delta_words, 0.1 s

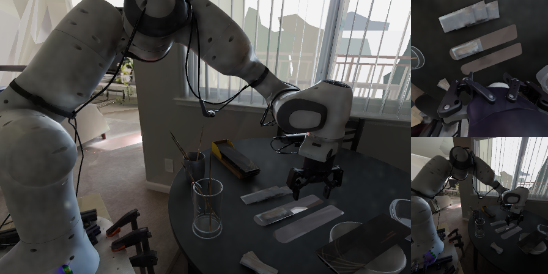R 316 446 582, 1 100 4, 100 -1 7, 89. Camera 562, 0 39 92, 100 -1 0

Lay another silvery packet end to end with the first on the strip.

R right 5 down 15 away 31 tipnear 2 ccw 14
